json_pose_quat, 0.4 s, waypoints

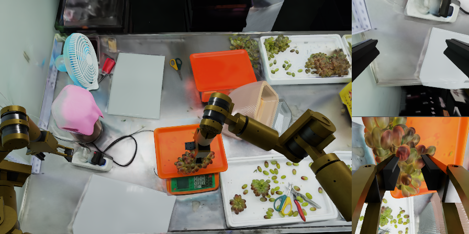R 396 -42 226, 15 3 -99, 99 7 15, 30. L 344 490 234, -1 1 -100, -1 -100 -1, 91. Camera -6 48 1335, 45 0 -89, 4 -100 2
{"right": {"position": [0.396, -0.042, 0.226], "rotation": [0.043, 0.680, 0.729, 0.061], "gripper": 0.030}, "left": {"position": [0.344, 0.490, 0.234], "rotation": [0.005, -1.000, 0.004, 0.004], "gripper": 0.091}}

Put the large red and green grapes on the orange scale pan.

{"right": {"position": [0.416, -0.038, 0.224], "rotation": [0.043, 0.679, 0.730, 0.065], "gripper": 0.027}, "left": {"position": [0.345, 0.490, 0.234]}}
